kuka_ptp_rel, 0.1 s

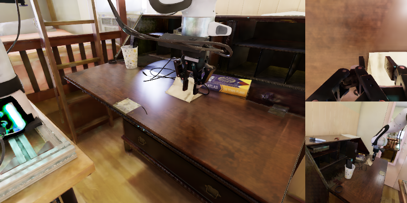R joints -10 24 -31 -121 20 141 -50, 435 -375 46, -1 0 -100, 7 100 0, 33. Camera -34 -629 284, 65 59 -48, 67 -75 -2

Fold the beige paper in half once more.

GRIP(34.1)
